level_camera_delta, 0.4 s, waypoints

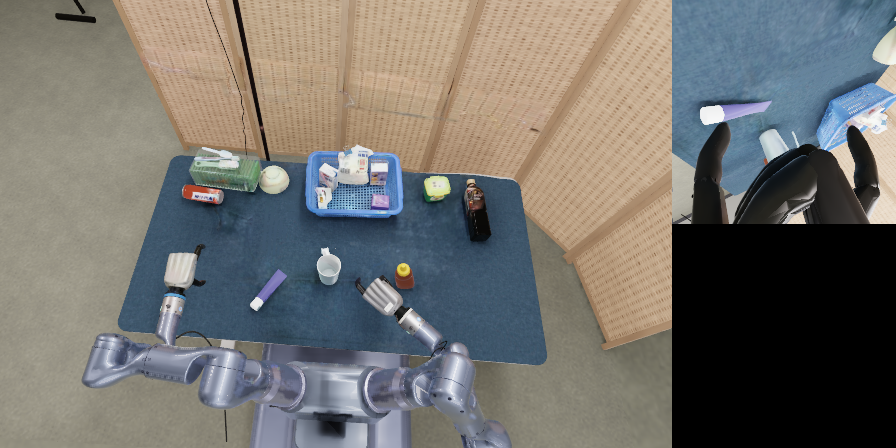R 140 1216 423, -21 90 38, -88 -35 33, 90, tips -37 79 130, -49 152 135, -46 76 90, -56 72 72, -63 75 51. L -394 1183 476, 56 73 38, 0 -46 89, 96, tips 30 74 132, 43 155 135, 39 78 82, 46 79 64, 56 80 46. Camera 1359, 2 88 47, 100 -2 0

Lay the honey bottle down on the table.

R550516510535487465506t500500500i500499500 L500500500500500500499i500500500
